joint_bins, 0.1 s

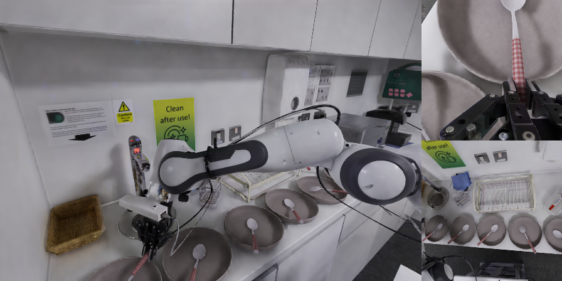R joints 20 48 21 -65 10 115 93, 607 496 48, -18 38 -91, 90 43 1, 15. Camera 142 627 555, 75 -58 -33, -61 -79 0

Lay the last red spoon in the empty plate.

128 128 128 128 128 128 128 79
